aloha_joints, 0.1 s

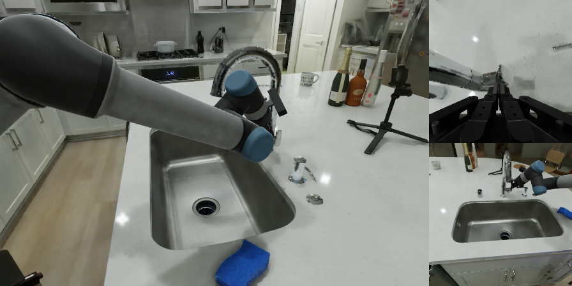R joints -206 -35 65 -160 -77 28, 909 -232 116, 66 -8 -75, -59 -67 -45, 1. Camera 201 -511 487, 70 52 -49, 59 -81 -2
[-3.593, -0.612, 1.136, -2.794, -1.352, 0.495, 0.02]

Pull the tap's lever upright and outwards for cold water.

[-3.573, -0.606, 1.099, -2.767, -1.364, 0.509, 0.00]
